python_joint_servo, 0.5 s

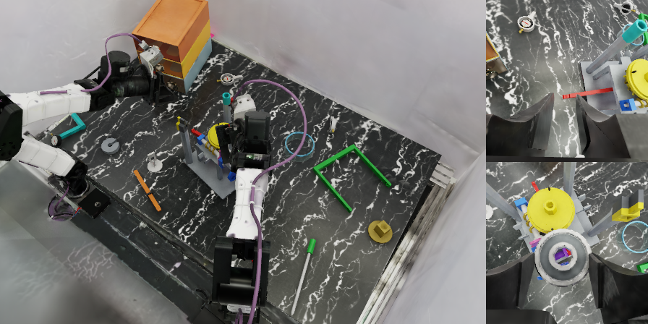R joints 32 82 65 -19 -19 -14, 324 -54 205, 49 66 -57, 81 -58 2, 72. L joints -2 69 38 6 20 -9, 358 228 174, 84 -38 -38, -29 -92 28, 30. Camera -167 -423 1105, 42 31 -85, 60 -80 1
right.servo_j([0.557, 1.431, 1.127, -0.332, -0.323, -0.238])
right.gripper.move(0.072)
left.servo_j([-0.037, 1.196, 0.662, 0.106, 0.348, -0.153])
left.gripper.move(0.030)

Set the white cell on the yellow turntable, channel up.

right.servo_j([0.703, 1.608, 1.288, -0.212, -0.116, -0.061])
right.gripper.move(0.030)
